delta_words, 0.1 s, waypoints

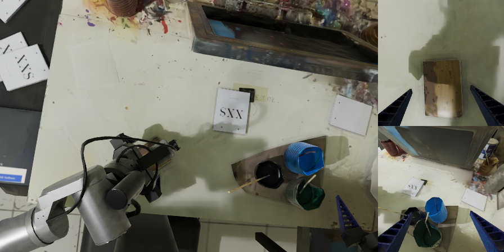R 449 629 -111, -19 57 80, 97 0 23, 103. L 11 839 -50, 34 91 22, 54 0 -84, 103. Camera 873, 14 99 4, 99 -14 0

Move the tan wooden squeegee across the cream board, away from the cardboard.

L left 1 down 17 near 2 tipaway 0
